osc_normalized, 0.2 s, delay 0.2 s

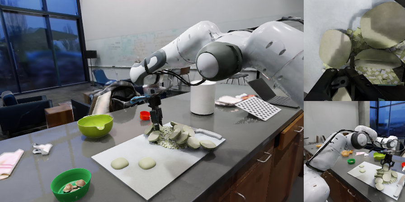R 680 -85 57, -27 5 -96, 52 -83 -20, 65. Camera 51 507 429, 73 -64 -26, -67 -74 -4

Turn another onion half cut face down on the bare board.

[-0.002, 0.042, 0.203, 0.112, -0.080, 0.077, -0.09]
